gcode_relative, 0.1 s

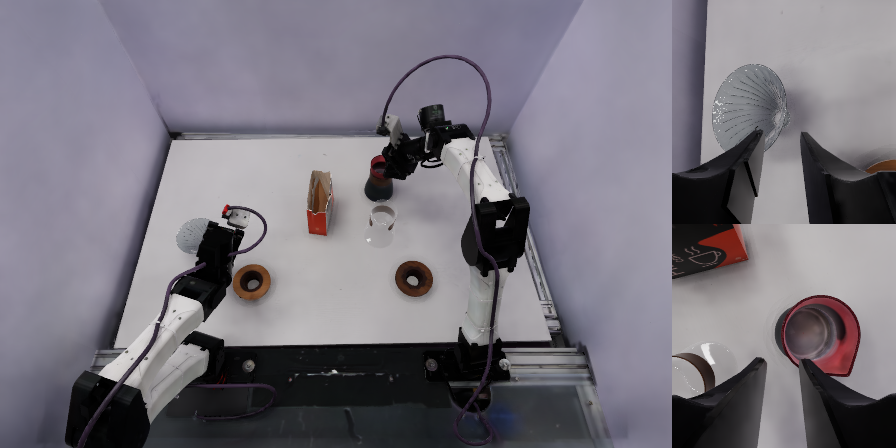R 483 -136 163, 32 66 -68, 91 -42 2, 26. L 282 307 126, 87 21 -44, -3 -88 -48, 28. Camera -164 13 953, 51 -1 -86, -1 -100 0

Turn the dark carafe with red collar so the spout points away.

T1 G91 G1 X0.6 Y2.7 Z0.8 A0.3 B-0.2 C-3.9 S25.6
T2 G91 G1 X0.0 Y0.0 Z0.0 A0.0 B0.1 C0.1 S28.6
